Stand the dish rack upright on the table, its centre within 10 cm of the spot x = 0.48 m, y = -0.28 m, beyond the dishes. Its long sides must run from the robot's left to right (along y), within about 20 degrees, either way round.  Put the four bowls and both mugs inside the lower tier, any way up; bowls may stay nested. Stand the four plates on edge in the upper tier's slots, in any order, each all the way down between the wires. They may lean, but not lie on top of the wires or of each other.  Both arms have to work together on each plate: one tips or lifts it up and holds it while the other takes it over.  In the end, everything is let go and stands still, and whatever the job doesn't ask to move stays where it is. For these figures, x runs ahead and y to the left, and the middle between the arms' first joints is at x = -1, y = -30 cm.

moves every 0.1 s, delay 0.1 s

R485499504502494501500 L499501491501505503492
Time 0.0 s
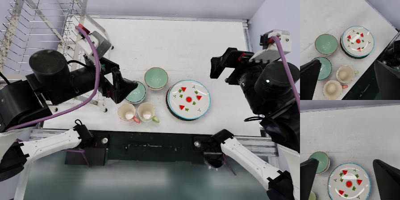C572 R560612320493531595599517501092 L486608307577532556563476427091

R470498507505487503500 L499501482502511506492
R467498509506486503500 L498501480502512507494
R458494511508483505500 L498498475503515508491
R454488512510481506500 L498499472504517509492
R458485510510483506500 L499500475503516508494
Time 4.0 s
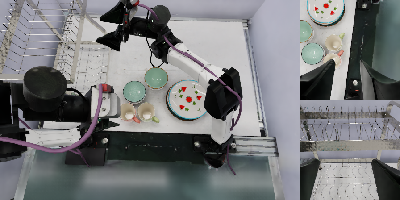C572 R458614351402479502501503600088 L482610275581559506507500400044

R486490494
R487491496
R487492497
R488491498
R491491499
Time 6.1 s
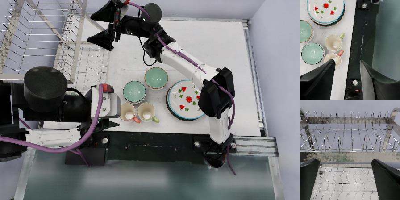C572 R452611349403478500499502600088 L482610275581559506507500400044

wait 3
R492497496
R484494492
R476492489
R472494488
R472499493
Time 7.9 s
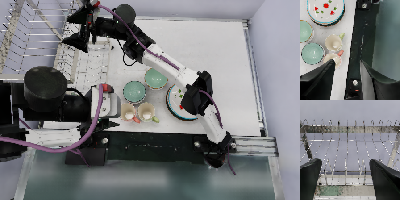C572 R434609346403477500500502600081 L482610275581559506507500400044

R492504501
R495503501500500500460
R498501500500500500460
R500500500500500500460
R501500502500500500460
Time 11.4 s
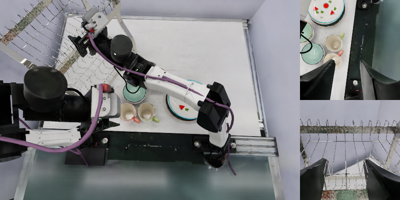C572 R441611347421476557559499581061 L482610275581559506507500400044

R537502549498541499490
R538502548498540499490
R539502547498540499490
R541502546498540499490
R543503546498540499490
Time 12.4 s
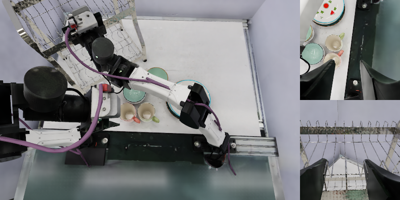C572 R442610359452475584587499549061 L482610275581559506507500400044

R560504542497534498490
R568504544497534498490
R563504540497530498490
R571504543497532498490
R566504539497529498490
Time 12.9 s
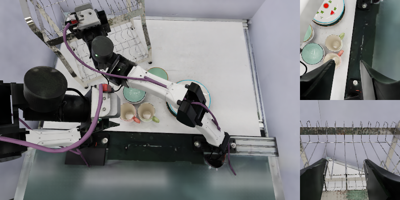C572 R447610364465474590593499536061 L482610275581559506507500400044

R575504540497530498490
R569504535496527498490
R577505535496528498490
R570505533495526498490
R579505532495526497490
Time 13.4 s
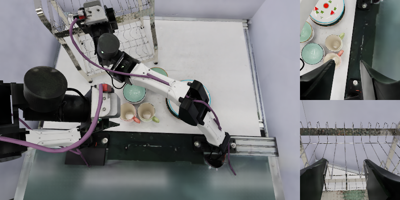C572 R455610368474473593596500527061 L482610275581559506507500400044

R572505529495525497490
R581505529495525497490
R573505527495524497490
R580505525495524497490
R572505523495523497490
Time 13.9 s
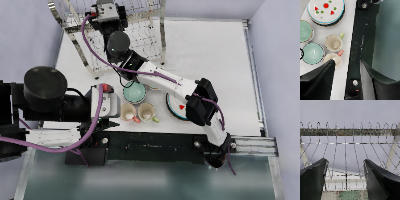C572 R464610371480472594598500521061 L482610275581559506507500400044

R579505521494522497490
R570505520494521497490
R577505519494520497490
R583505518495520497490
R576505516495519498490
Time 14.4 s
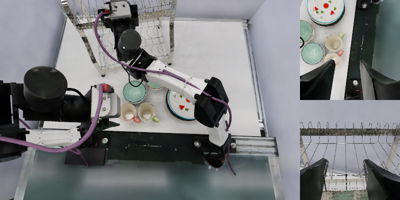C572 R474610373484472595599500517061 L482610275581559506507500400044

R566505516495519498490
R565504516495519498490
R566504513495517498490
R569505510495516498490
R565505511495516498490
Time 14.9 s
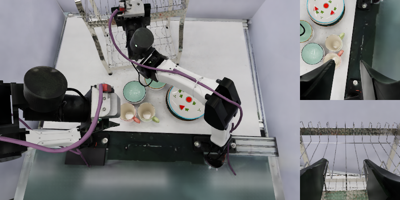C572 R485610374487473595599500514061 L482610275581559506507500400044

R562504511496517498490
R558504511496516498490
R557504509496516498490
R556504509496515498490
R555504509496515498490
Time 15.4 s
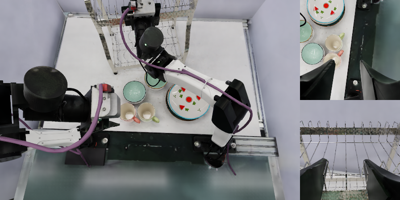C572 R492610375488474596599500512061 L482610275581559506507500400044

R554504509496515498490
R553504509497515498490
R553504508497515498490
R550504508497515498490
R547504508496515498490
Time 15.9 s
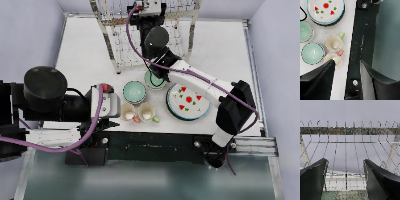C572 R496610375489474596599500512061 L482610275581559506507500400044

R544504508496515498490
R543504507496515498490
R543504507496515498490
R543504507497515498490
R543504507496515498490
R543504507496515498490
R543504507496515498490
R543504507496515498490
R543504507496515498490
R541504507497514498490
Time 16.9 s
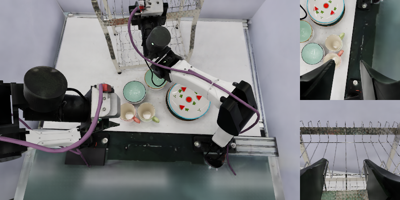C572 R497610375489474596599500511061 L482610275581559506507500400044

R538504506497514498490
R535504505497513498490
R533504505497513498490
R532504504497513498490
R532504504497513498490
R524500502498509500490 L496515501499498503500
R516497499500504502490 L493530502497496506500
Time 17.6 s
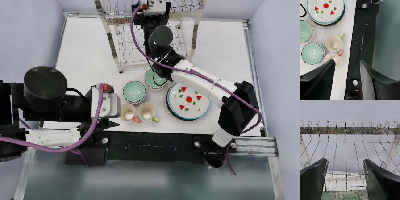C572 R499610376490474596600500510061 L482610275581559506507500400044

R509493496501501504490 L490543502496494508500
R509493497501501504532 L489545505495492509500
R510494497501501504532 L491543508495490508500
R510493497501501504530 L493540510495490508500
R506494496501499503505 L493542515494489510500
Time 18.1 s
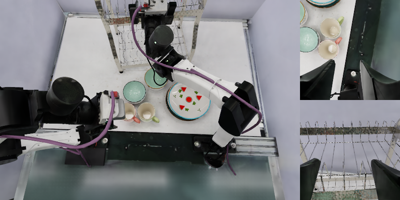C572 R500610376492475596600501508086 L477626276572569507513497401044

R505494496501499503500 L493541519493488512500
R505494496 L494533517494489510500
R507491481 L495531517494491512500
R509488467 L495531517493491513500
R510486463501499502500 L495529517493492513500
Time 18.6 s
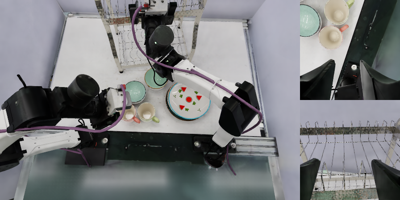C572 R501610375492475597600501508088 L473639283560579513528494404044

R514488457500499501496 L493533519492492515500
R518493456498498500495 L490532519491492516500
R516501460496498499500 L489528515493493514500
R515512466493494498493 L488527515493493514500
R513523472490492497493 L487527514492494515500
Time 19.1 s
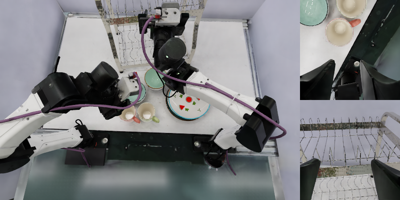C572 R509607362496477597600502504085 L474649292545588512542491410044

R513538477487490495495 L486527516492493516500
R514542479485489496493 L486528517491493517500
R514543480485488496493 L486527516492493517500
R514543481485488497495 L486524516492493517500
R514544480484487497493 L486525515492493517500
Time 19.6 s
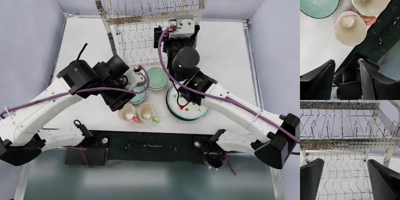C572 R520616354492492599600498508074 L472658300529595508552491415044

R512545480484486497493 L486525514492493517500
R512546480484486497495 L486524512492493516500
R512547479483487498493 L489525507492495514500
R512548478482487498493 L491526502491497513500
R511547478482487498495 L493527497492498511500
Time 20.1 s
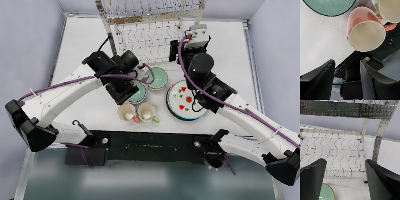C572 R531629348486509599599496514064 L470668306511599501559494420044

R512548478482487498493 L493520496494498508500
R513549477482487498493 L492513494496498506500
R512548477482487498495 L493506494497498505500
R512548476482487499493 L493504494497498504500
R511547476482487499493 L493504494497498504500
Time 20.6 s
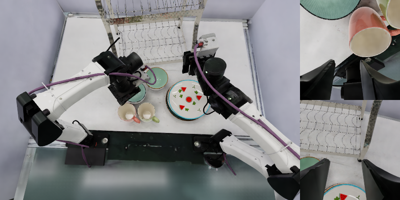C572 R542642342481527594598495521054 L470673307506600498560494420044

R509545477483487499495 L493504494497498504500
R502536480486488500500 L493504494497498504500
R498531482488488500493 L493504493497499504500
R497527484490489500493 L493504493497498504500
R499526485491490500495 L493504494497499504500
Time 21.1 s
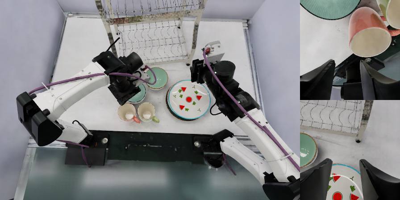C572 R549652336477542588596497526045 L470673307506600498560494420044

R499523486492491501500 L493504494497499504500
R496520488493491501500 L493504494497499504500
R495517489494491501500 L493504494497499504500
R494516490495491501500 L493504494497499504500
R494515490495492502500 L493504494497499504500
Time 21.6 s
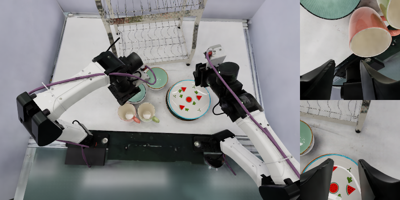C572 R553657333475549584596498530043 L470673307506600498560495420044

R495515490495493502500 L493504494497499504500
R494513491495493502500 L494503495497499503500
R492512492496493502500 L496502496498499502500
R491510493497493502500 L497500496
R489509494498494502500 L497499497
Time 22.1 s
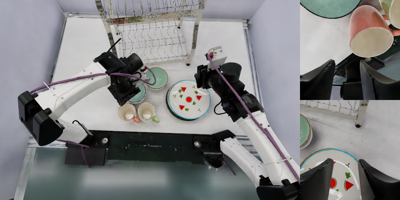C572 R555660332474552581595498531043 L469674306504600497561495421044

R490508495498494503500 L497499497
R490507495498495503500 L497499497
R490507495499495503500 L497499497
R490507495499495503500 L497499497
R490506495499495503500 L497499497
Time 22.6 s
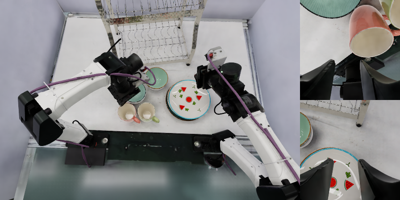C572 R555660332474553581595498532043 L469674306504600496561495421044

R490505496499495503500 L498499497
R490505496499495503500 L498499497
R490505496499495503500 L498499498
R490505496499495503500 L498499498
R490505496499495503500 L498499498
R490505496499495503500 L498499498
R491504497499496502500 L498499498
R492501498500497502500 L498499498
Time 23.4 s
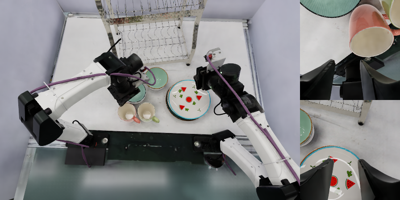C572 R554662331472554579594500534043 L469674306503600496561495421044

R494498500 L499499498
R496498501
R496498501
R496498501
R497498501
R497498501
R497498501
R497498501
R497498501
R497498501 L498507497
R497498501 L497515493
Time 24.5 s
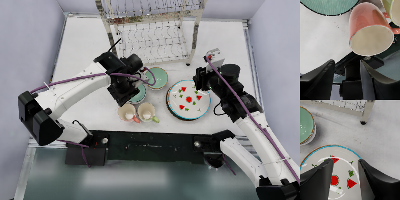C572 R553662331470554579594500535043 L468674305503600495562495421044

R497498501 L497522492
R497499501 L500523495503501498500
R498499500 L506523501505501496494
R498499500 L509524504505501496494
R498499500 L511525506505501495493
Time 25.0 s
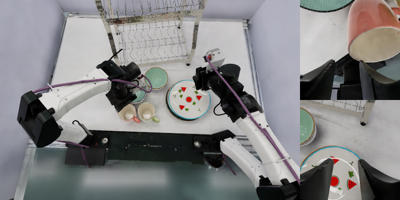C572 R553662331470554579594500535043 L464683301498600491563494422041

R498499500 L512527507505501495500
R498499500 L513527508505501496484
R498499500 L515525511505501495486
R498499500 L518524514505501495490
R498499500 L524522518507502493500
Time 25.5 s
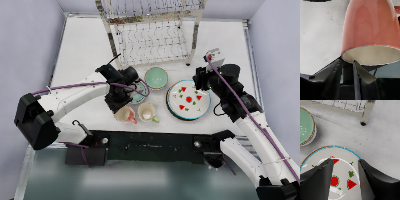C572 R553662331470554579594500535043 L460685298496599489563494423022

L523521518507502493500
L519512514506501494500
L512505508504501496488
L507503504502501498488
L506503503502502498491
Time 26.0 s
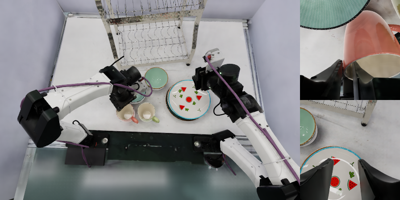C572 R552662331470553579593500536043 L465690302502600494563494423015

L505502502
L505502502
L505502502
L505502502
L505502502
L505501502
L505501502
L504501502
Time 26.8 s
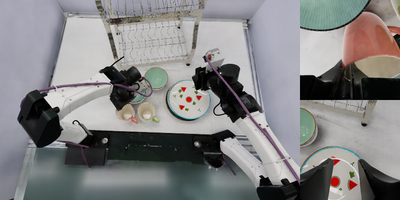C572 R552662331470553579593501536043 L465690302502600494563494422010

L504501502501501499490
L504501502501501499490
L503501502501501499493
L504501502501501499493
L504501501501501499493
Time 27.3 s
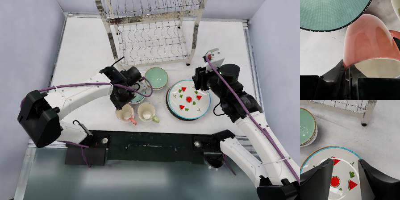C572 R552662331470553579593501536043 L466690302502600495563495422007

L499496501
L495492501
L490485500
L486478499
L483468498
L483461498501502498493
L486452499502503496493
L487446500504503494493
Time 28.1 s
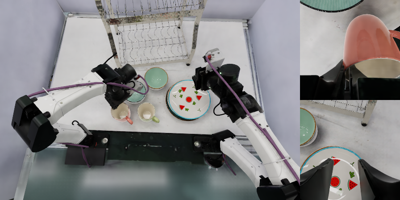C572 R552662331470553579593501536043 L461684302502600496564496423007

L490458498503503495493
L493472496501503497493
L496487495499503498493
L499492497499503499493
L501493500500503498493
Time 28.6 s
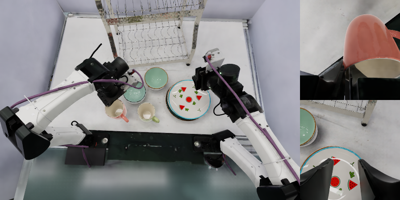C572 R552662331470553579593501536043 L458673302505600499563497422007

L502493501500502497493
L502493501500502497493
L502493501500502497493
L502493501500502497493
L502493501500502497493
L502493501500502497493
L502493501500502497493
L502493501500502497493
L503494500
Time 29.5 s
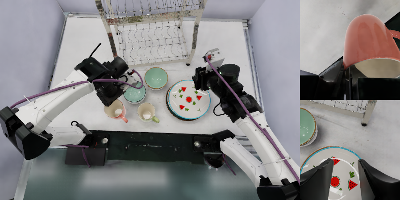C572 R552662331470553579593501536043 L457673302504600499562496422007

L503496499
L502498498
L502498499
L503498499
L503498499
L502498499
L502498499
L503498499
L503498499
L502498499
L502498499
R489502492493500498500 L507489511508498499493
R477503484487499496500 L512479522515497498493
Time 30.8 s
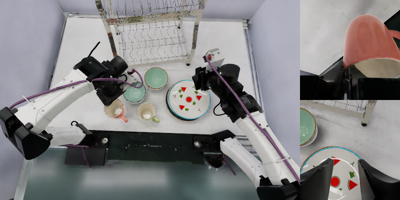C572 R552662331469553579593501536043 L458672303505600499561496421007

R476502483485499496500 L513478525516496499493
R476500481483502495500 L514475531520495499493
R480501479481505494500 L515476533522494500493
R484503481482505494500 L513479530520494500493
R480504477480504493500 L516478537523493499493
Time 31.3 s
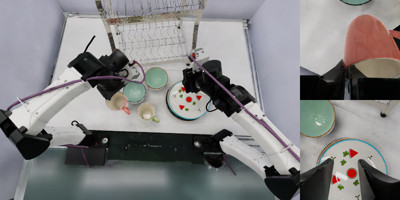C572 R539662325467567566591504541043 L461663310507599516563508423007

R481506475478505491500 L518478542525492499493
R485503478482505492500 L517483537522492499493
R481503476481504492500 L520484542525492498493
R483505473479505491500 L521486546527492498493
R486502477482504492500 L519488541524493498493
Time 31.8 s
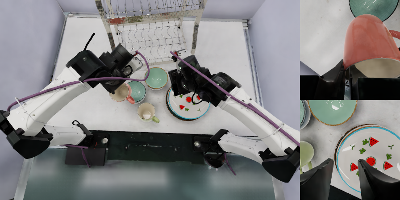C572 R529663319472582550592508539043 L465658319506593535566523428007

R481503475481503492500 L522489546527492497493
R482504471478504491500 L524491549530491496493
R485501475481503493500 L521492543527492496493
R492501481486502495500 L522497547529491496493
R505502486491503496500 L522499551531490496493
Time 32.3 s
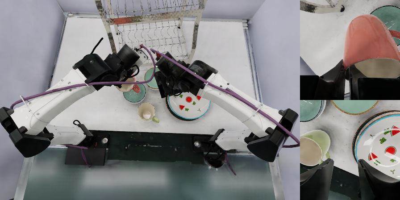C572 R517664313477592532592510537043 L470656329505583555568537437007

R509498489495502497500 L523501559535490496493
R506497493497501498500 L523500564538490495493
R505496494498501498500 L519494568540490495493
R505496494498501498500 L516488570541490494493
R505496494498500498500 L513481560536492493493
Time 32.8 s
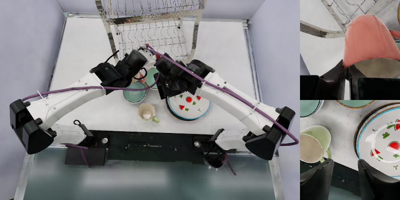C572 R518665311479594529593510535043 L475664343502566575570552452007

R505496495 L507478560535491493493
R505496495 L500476561535490493493
R505496495 L498477559534490493493
R505496495 L496480559532491493493
R505496495 L495478558531492493493
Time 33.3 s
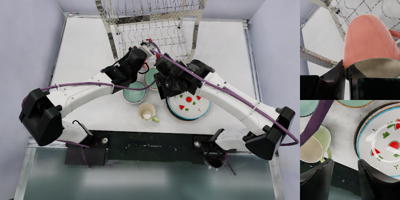C572 R518665311479594528593510535043 L476667361500546589572562468007

R504496496 L496474554530492492493
R502496497 L495472555528493491493
R501498498 L495472554526494491493
L497471544523495491493
L500468547521496491493
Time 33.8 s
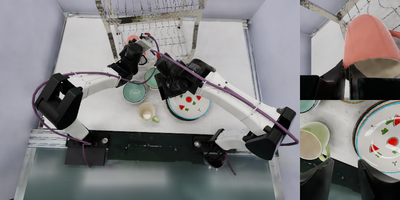C572 R519664310481594527593509535043 L473671378495532595572567481007

L503464550521497490493
L506462545520498489493
L503466545519498490493
L500470543517499491493
L501472547516499492493
